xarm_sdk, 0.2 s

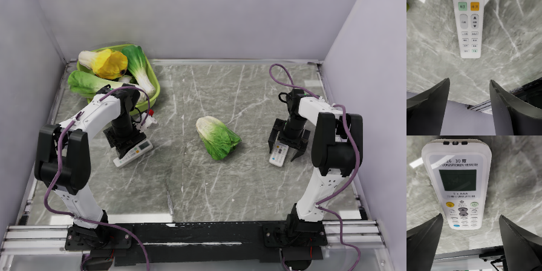R 290 -311 31, -6 0 -100, -42 -91 3, 78. L 274 267 92, -4 5 -100, -80 -61 1, 54. Camera -186 11 961, 51 -3 -86, -2 -100 3
right.set_servo_cartesian([289.6, -311.3, 31.0, 178.5, 3.0, -25.0])
right.set_gripper_position(770)
left.set_servo_cartesian([274.2, 266.8, 91.8, 179.6, 3.7, -52.7])
left.set_gripper_position(530)

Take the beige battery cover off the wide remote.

right.set_servo_cartesian([294.7, -306.2, 23.7, 179.6, 0.7, -25.5])
right.set_gripper_position(777)
left.set_servo_cartesian([274.0, 266.8, 91.7, 179.5, 3.8, -52.8])
left.set_gripper_position(535)
